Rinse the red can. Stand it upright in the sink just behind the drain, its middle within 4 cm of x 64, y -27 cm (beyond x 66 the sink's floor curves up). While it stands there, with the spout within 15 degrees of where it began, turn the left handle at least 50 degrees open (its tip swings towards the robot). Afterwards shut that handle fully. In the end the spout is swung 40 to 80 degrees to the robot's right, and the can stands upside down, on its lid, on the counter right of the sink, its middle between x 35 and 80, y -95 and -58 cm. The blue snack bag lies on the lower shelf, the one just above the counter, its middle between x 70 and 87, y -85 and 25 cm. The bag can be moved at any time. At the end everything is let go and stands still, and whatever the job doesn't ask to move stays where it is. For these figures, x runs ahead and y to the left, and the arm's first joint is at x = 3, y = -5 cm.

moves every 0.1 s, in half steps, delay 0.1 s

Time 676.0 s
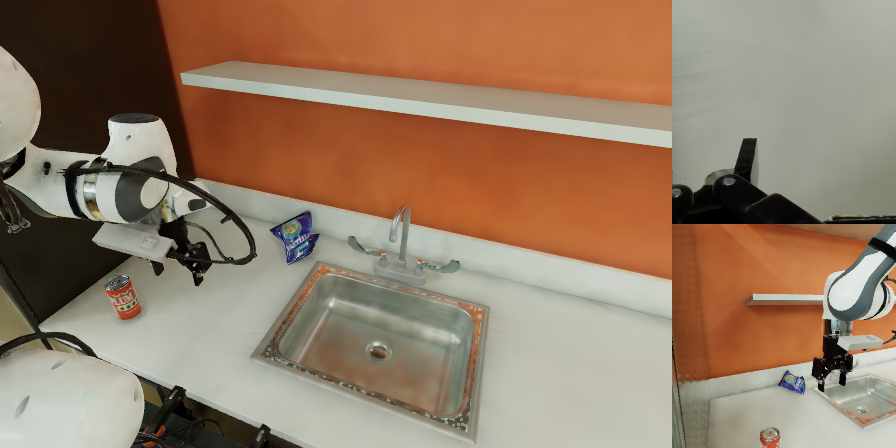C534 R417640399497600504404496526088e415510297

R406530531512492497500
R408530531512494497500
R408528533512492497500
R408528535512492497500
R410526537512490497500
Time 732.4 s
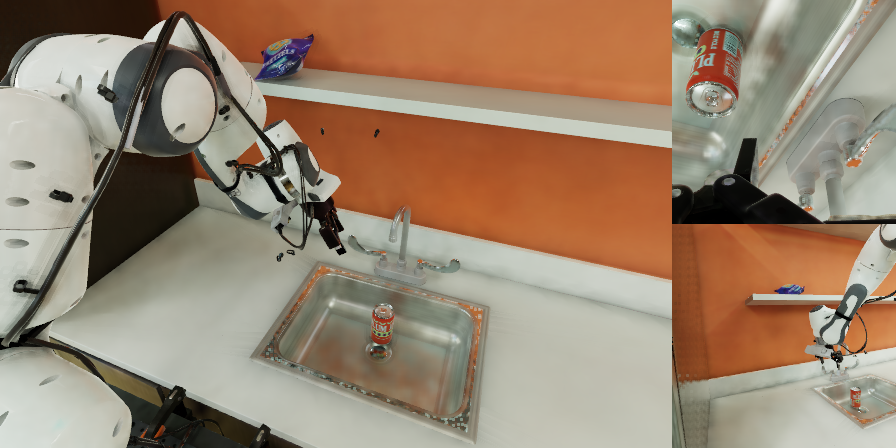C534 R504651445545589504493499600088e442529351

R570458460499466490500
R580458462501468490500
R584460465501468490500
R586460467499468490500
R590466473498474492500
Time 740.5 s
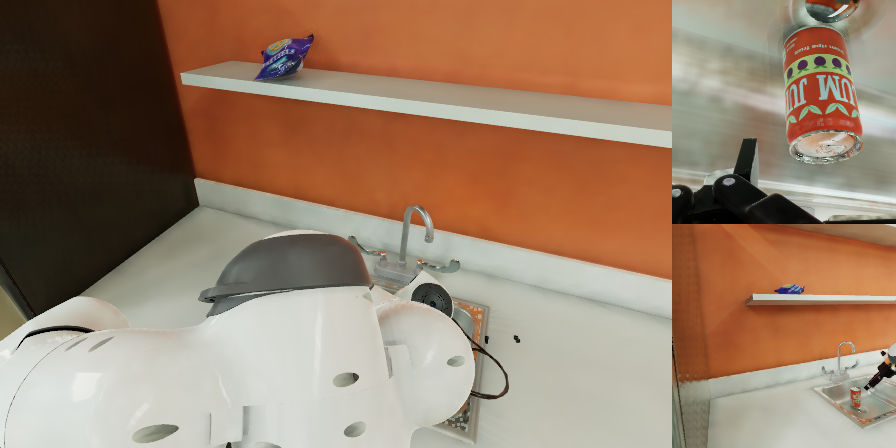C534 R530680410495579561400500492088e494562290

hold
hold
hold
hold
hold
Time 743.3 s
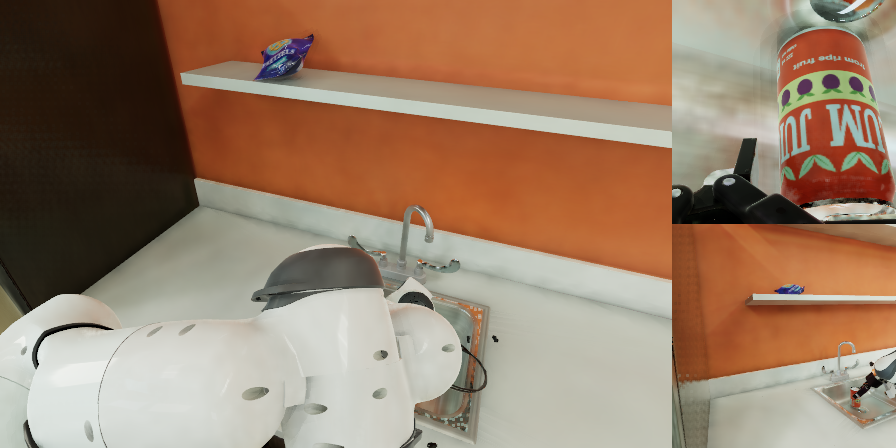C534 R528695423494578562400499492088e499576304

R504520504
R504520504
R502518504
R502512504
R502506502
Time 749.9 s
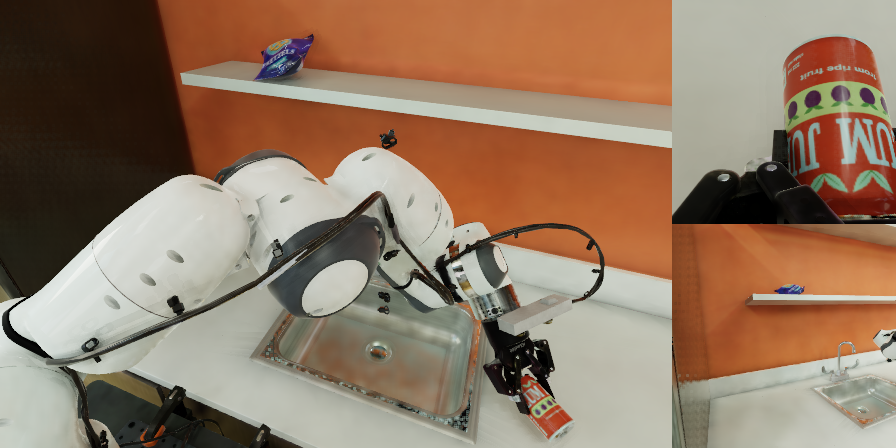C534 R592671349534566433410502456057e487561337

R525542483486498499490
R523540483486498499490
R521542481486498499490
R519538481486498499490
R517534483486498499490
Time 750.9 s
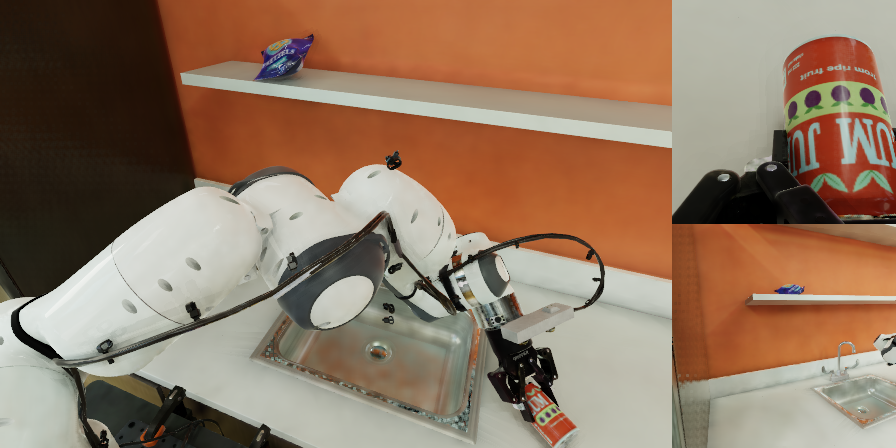C534 R595675347535563431410501456057e489567338

R506522492494498500490
R502514498
R500506502
R498508502
R496508502
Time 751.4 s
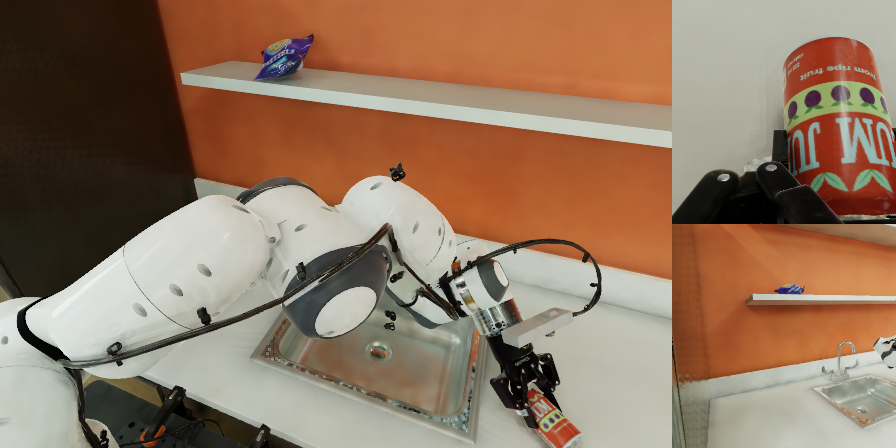C534 R596677346536561429411500455057e490570338

R496508502
R496508502
R496508502
R496506502
R496508502
R496506502
R496506500
R496506500502500502518
R496506500502500502518
R496506502502500502518
R498504500502500500512
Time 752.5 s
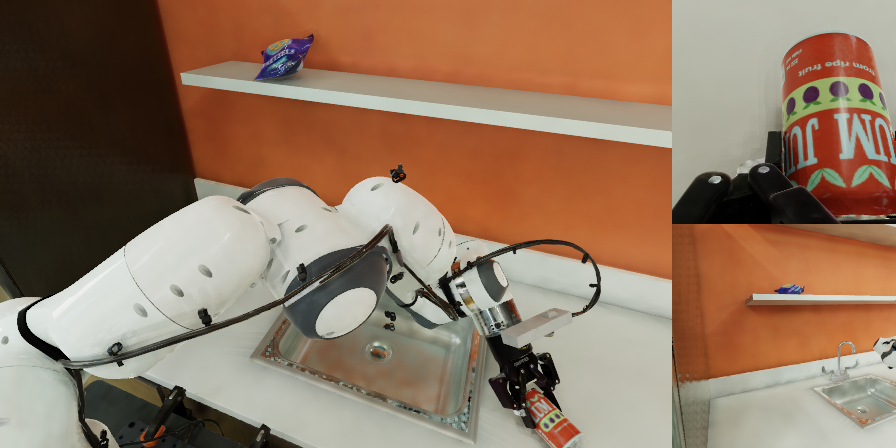C534 R596678346536561429411500455068e490570338

R502494496
R504488496
R504486496
R502486498
R500488500
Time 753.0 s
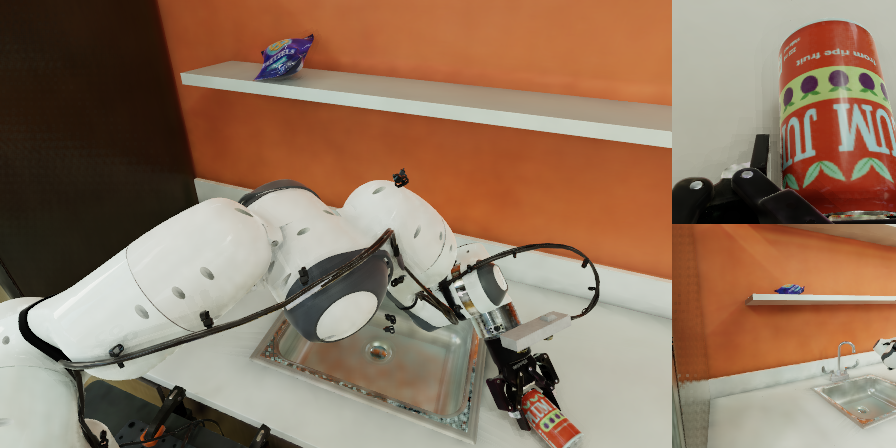C534 R596679346535562430411500455075e490571338

R498492500
R496496500
R496500498
R496502498514500509500
R496502498527500516500
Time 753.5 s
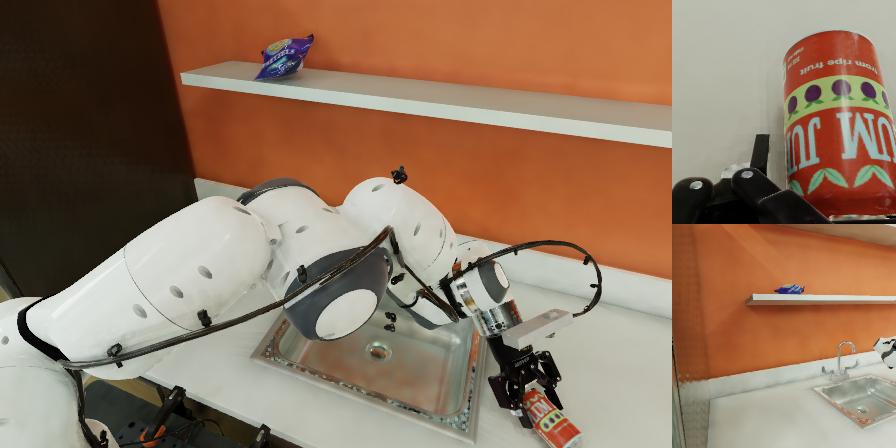C534 R596678346536562430411500455075e490569337

R498500496539502522500
R498496492545500525500
R498494492547500527500
R494498496549498527500
R490500499549498527500
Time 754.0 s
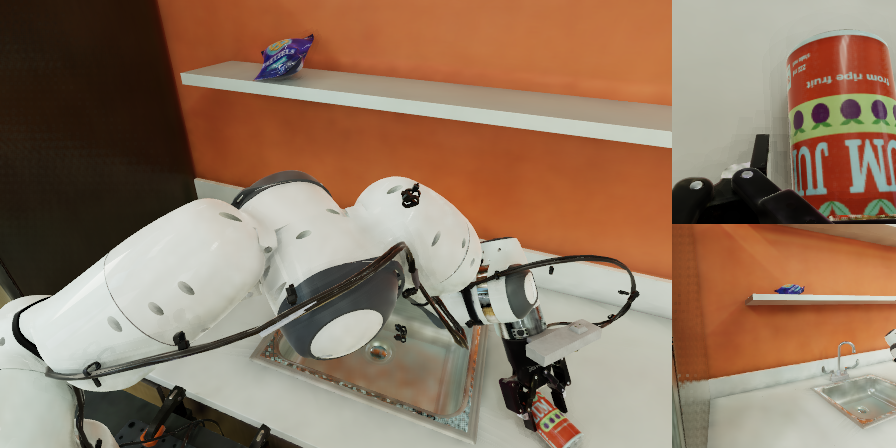C534 R597678345526583450410501456075e492563326

R490502501549498527500
R490504503549496527500
R494504504549496527500
R496504504549496527500
R498504504549496527500
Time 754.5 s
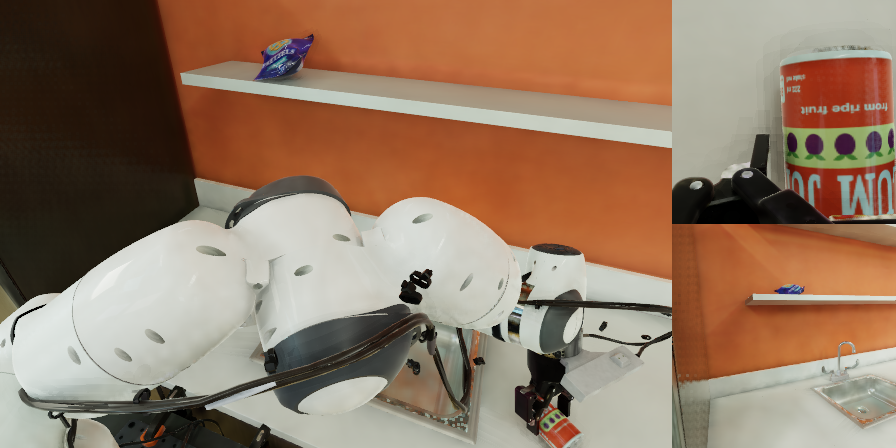C534 R597678345513596475410501457075e494560313

R500508506549496525500
R504512508551496525500
R508516508551496525500
R512516509551498527500
R512514507551498527500
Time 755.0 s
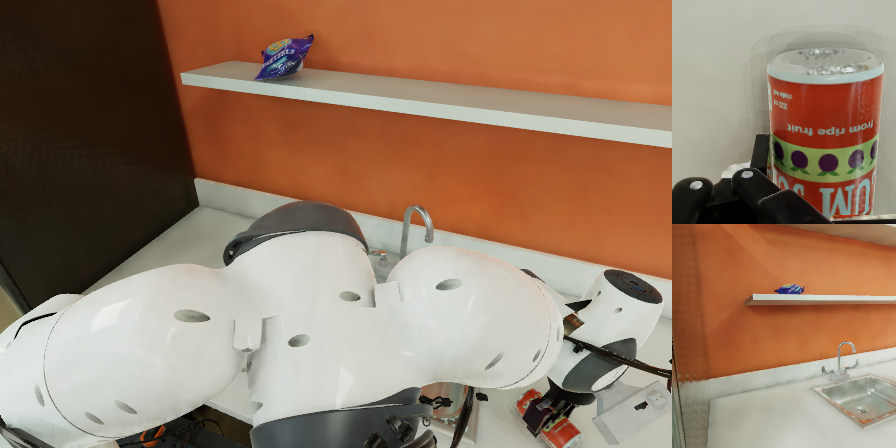C534 R595677344497600507410500456075e495563300

R514512507553498527500
R514512507555498527500
R516512505555498527500
R516512505541498520500
R516514505527498512500
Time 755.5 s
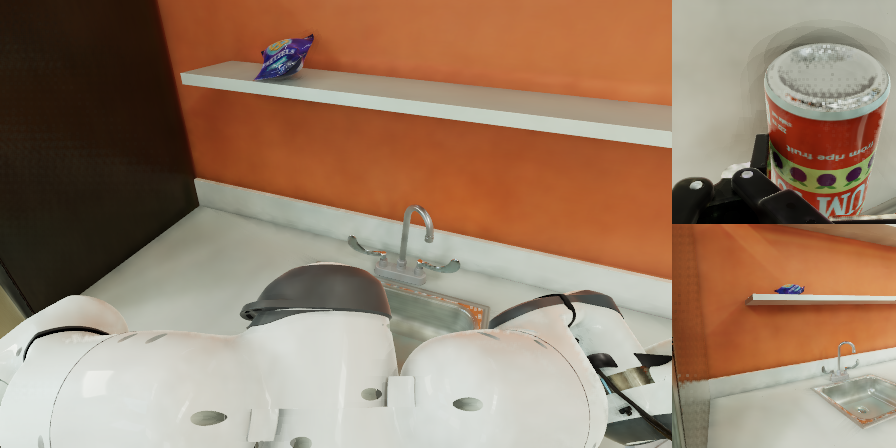C534 R595676344483592534410499456075e498572292

R512514507516498507500
R508510508512496505500
R504506506508496504500
R504504500508496504500
R508504496
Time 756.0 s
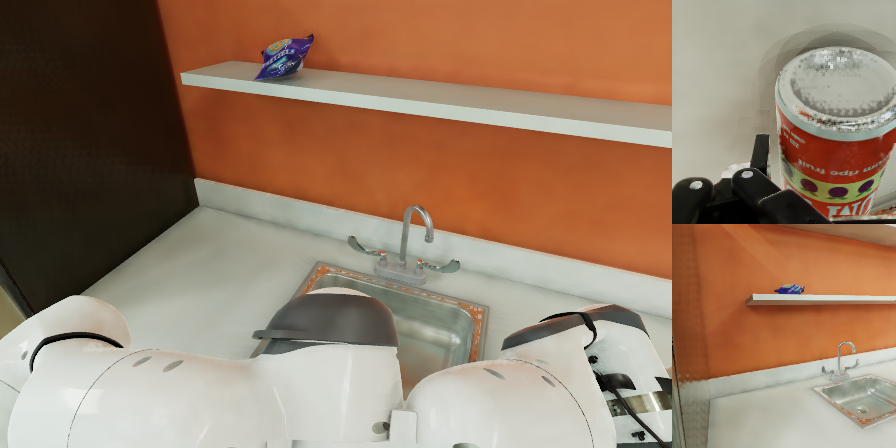C534 R595678346480590539411500455075e499578291

R514500493
R516496493
R514492493
R508492496
R502494498
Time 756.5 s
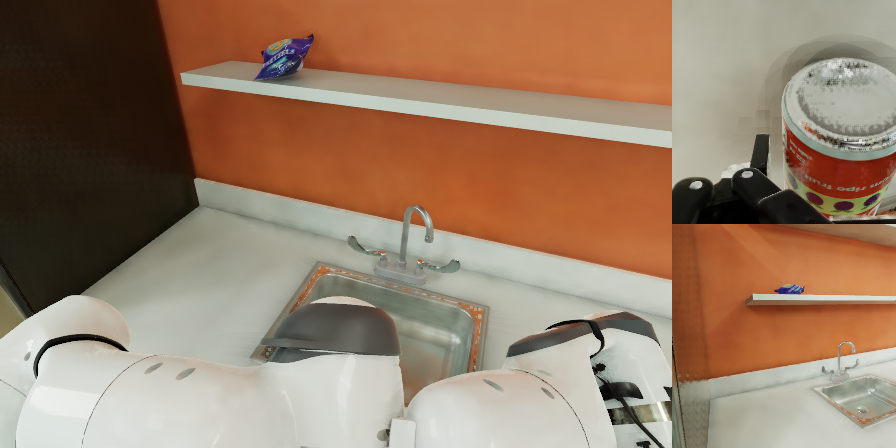C534 R597679345479589541411500455075e499581292

hold
hold
hold
hold
hold
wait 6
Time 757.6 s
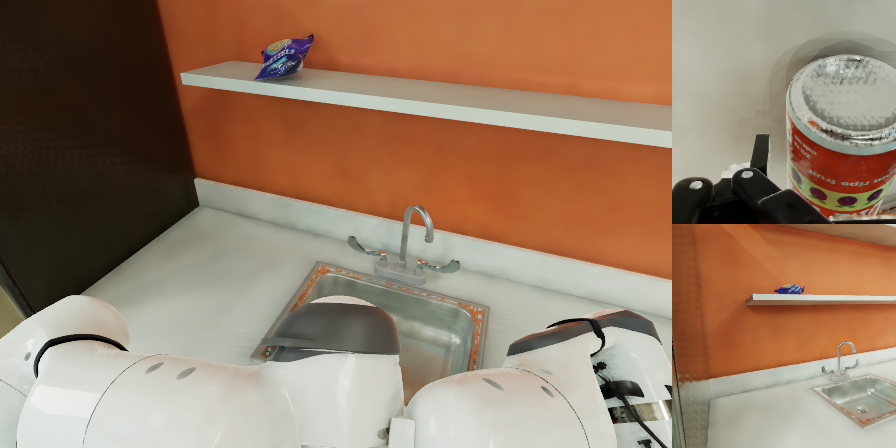C534 R597678346479589541411500455075e499581292

R500498496498502500460
R500498496498502500460
R500498496498502500460
R500498498498502500460
R500498498498502500460
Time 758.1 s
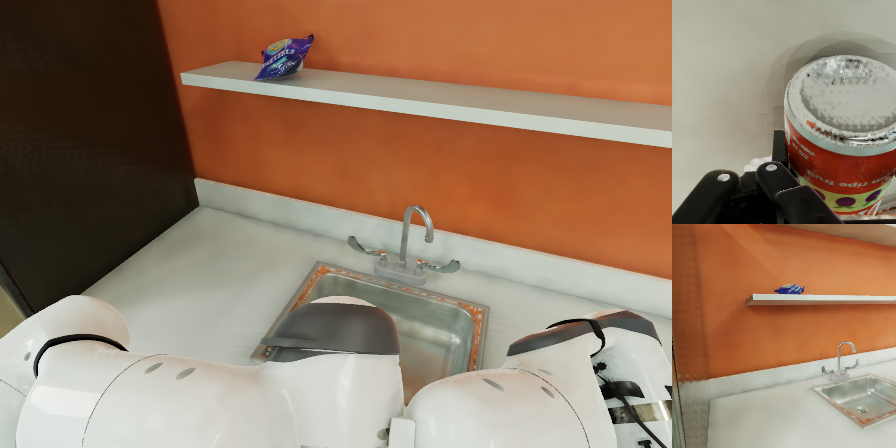C534 R596678345479589541411500455057e499581292

R502498500498502500460
R502498500498502500460
hold
R504498502
R504498502
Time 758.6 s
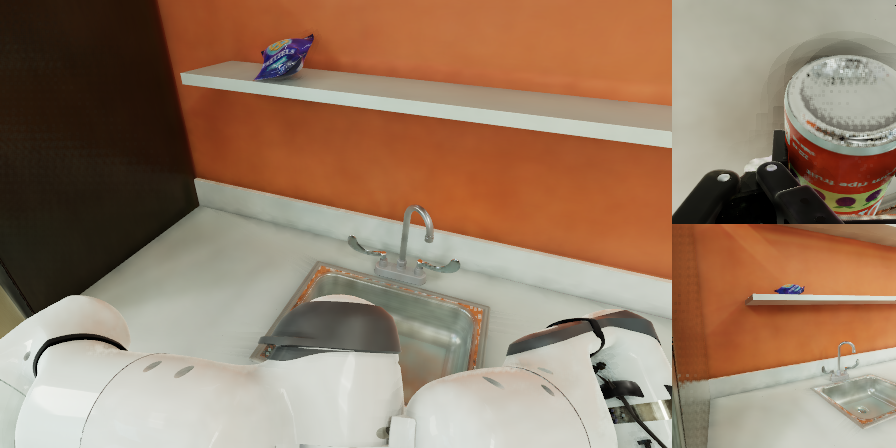C534 R596678345479589540411499455057e499580292

R504498502
R504476502486500491490
R504454500471500484490
R500448498457498480490
R494448496449496477490
R490456491447496477490
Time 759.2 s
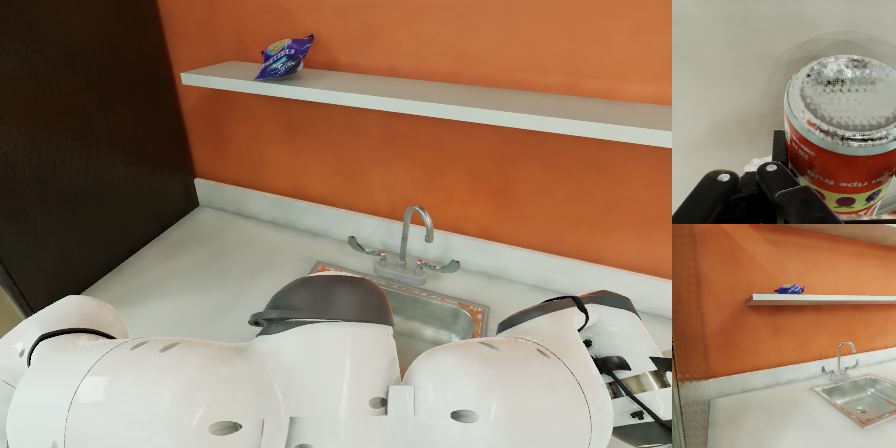C534 R598674346486594531410501457057e498573294

R491468487445498477490
R491476485447498475490
R495478488447498475490
R497480490447496475490
R498480492447496475490
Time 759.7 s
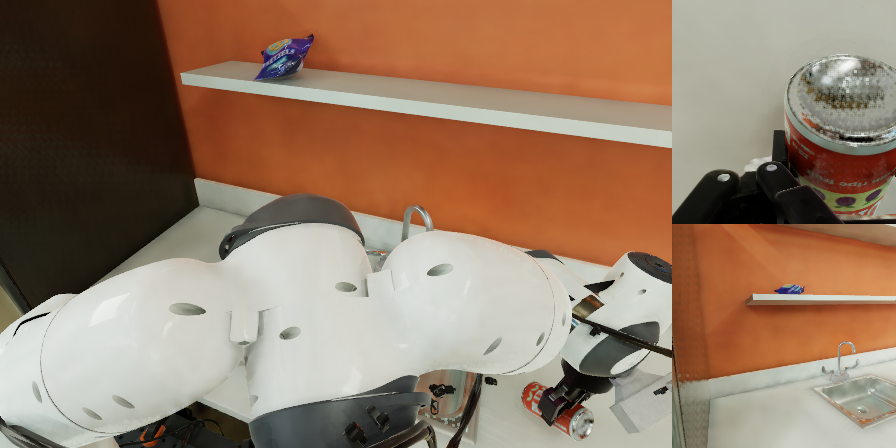C534 R597668344501600496410499457057e494558305

R500482496447496473490
R502484498449496473490
R502488500449496473490
R504492502449496473490
R504496502449496475490
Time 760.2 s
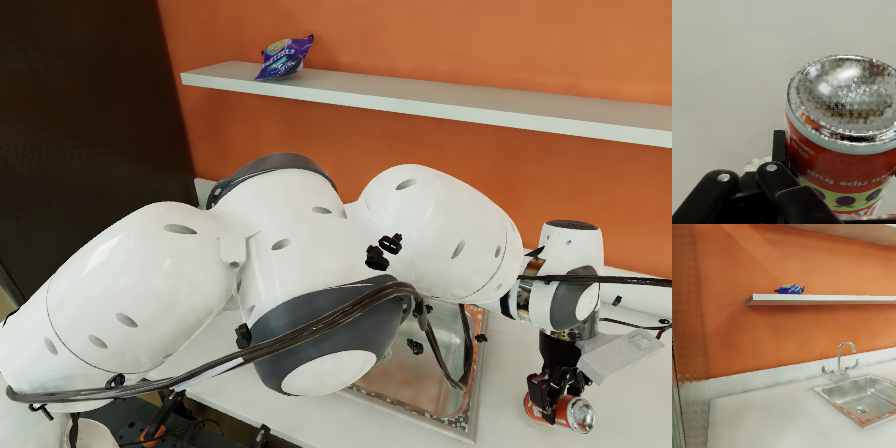C534 R597666343515593468410500457057e491554316

R502496500447496475490
R502496500445496475490
R504498502445498475490
R506502506445498475490
R510506509445498475490
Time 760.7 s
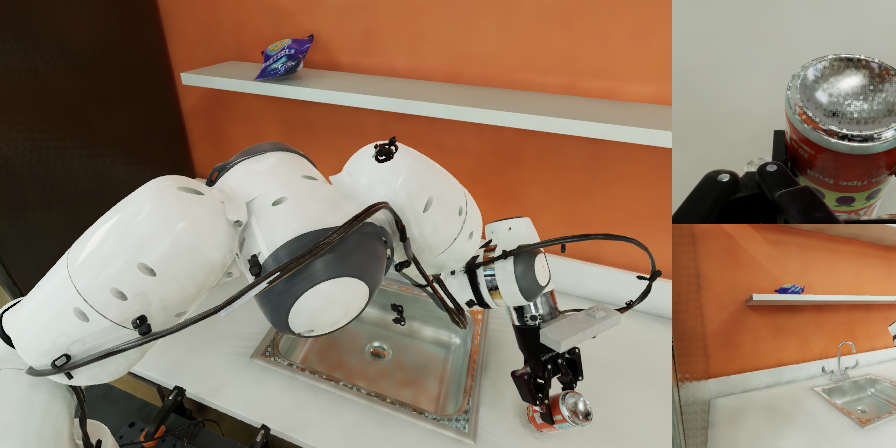C534 R596665341529574440410500457057e488556329

R515514513449496475490
R521518515453496477490
R523520517459496480490
R523520517467496484490
R523520517475496489490
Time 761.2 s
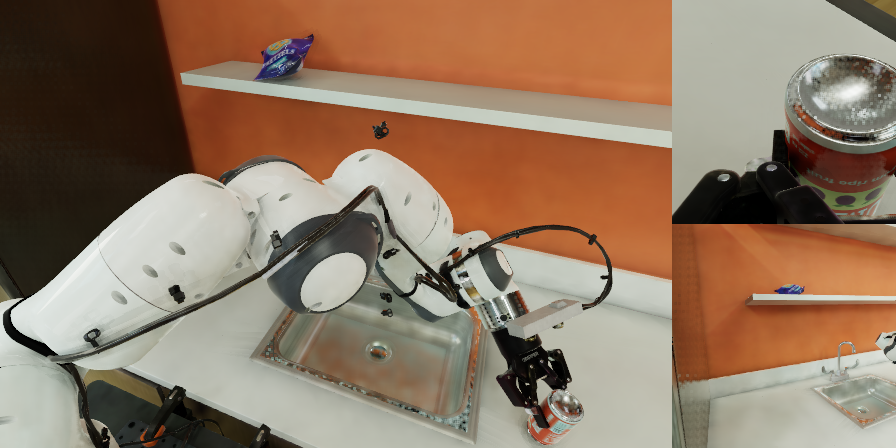C534 R595667340537554424410500456057e487563339

R521520517480498491490
R519512517484498493490
R517508519488496493490
R515504521488496493490
R513504521490496495490
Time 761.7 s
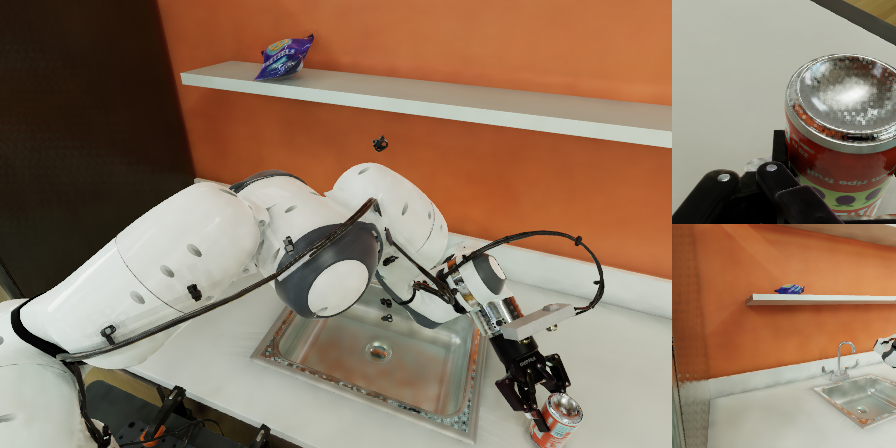C534 R597669340538549422410500457057e487568342

R513504521490496495490
R511504521490496495490
R509506519492498498490
R507504516
R507502510
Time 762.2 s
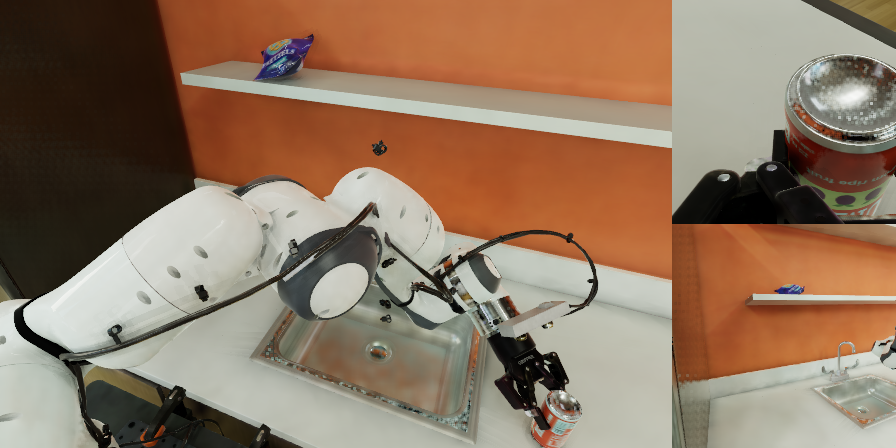C534 R597669342540545420411499455057e487570343

R506504506
R504504500
R500504498
R498504496
R496504496
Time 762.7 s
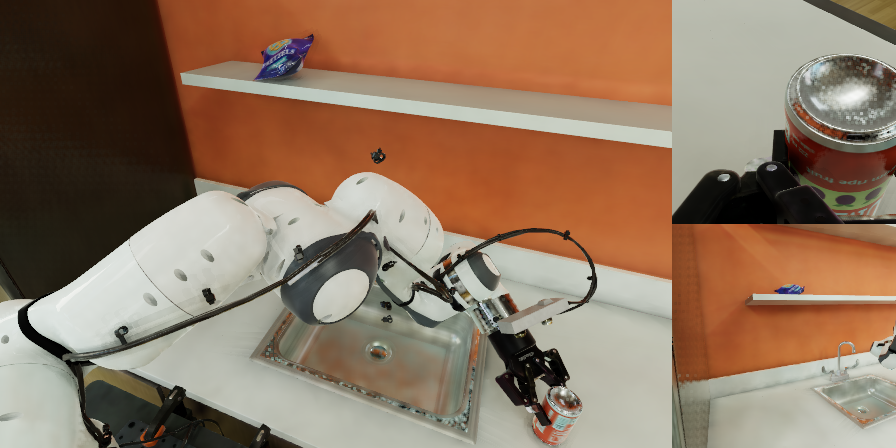C534 R599669343540544420410500456057e487573344

R496502496
R496502498
R496502498
R496502498
R496502498
R496502498
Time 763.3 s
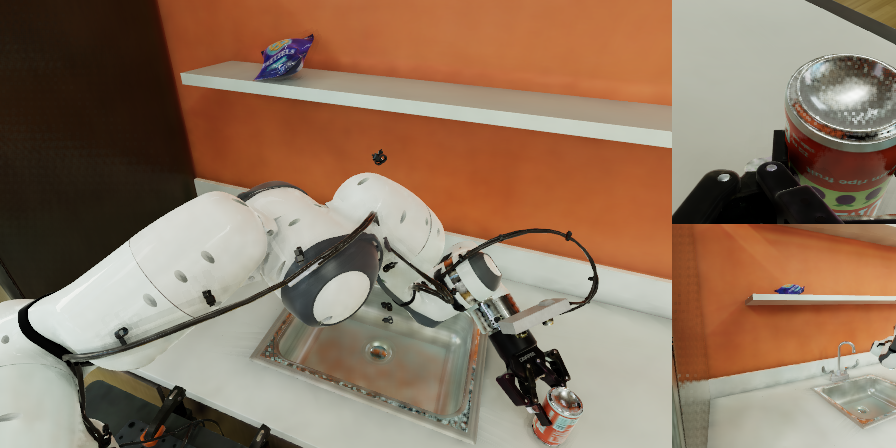C534 R599669343540545420410500456057e488573343

R496502498500498500530
R496502498500498500530
R496502498502500500530
R498500500502498500523
R502496504502498498514
